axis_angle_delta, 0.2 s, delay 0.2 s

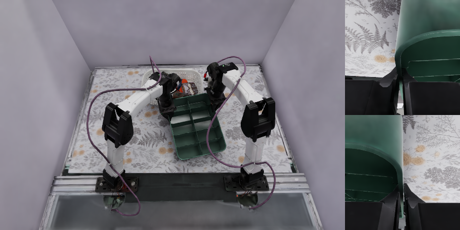R 338 -171 128, 4 10 -99, 23 -97 -9, 2. L 291 54 125, 5 -6 -100, 19 -98 7, 3. Camera -191 22 943, 52 1 -85, -1 -100 -2

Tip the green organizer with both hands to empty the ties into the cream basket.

right position: -0.9 -1.6 -4.2; rotation: -0.30 0.94 0.17 11.6; gripper: 0.0
left position: -1.3 -2.0 -4.0; rotation: -0.30 0.94 0.18 10.0; gripper: 0.0
